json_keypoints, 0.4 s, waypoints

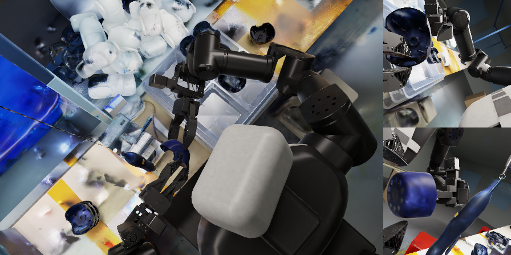R 249 15 248, -54 84 -4, 40 22 -89, 92. L 211 30 230, 8 -98 -19, -92 1 -40, 16. Camera 161 48 1112, 12 -13 -98, -74 -68 0
{"right": {"points": [313.9, -86.0, 252.7, 226.8, 2.8, 298.5, 271.6, 27.2, 198.3]}, "left": {"points": [201.9, 147.3, 252.7, 194.5, 29.9, 222.9, 227.5, 29.6, 237.4]}}

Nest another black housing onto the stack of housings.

{"right": {"points": [343.7, -132.3, 254.4, 257.0, -42.6, 298.9, 302.3, -19.5, 198.6]}, "left": {"points": [202.0, 147.3, 252.8, 201.8, 29.8, 226.1, 220.1, 29.7, 234.2]}}
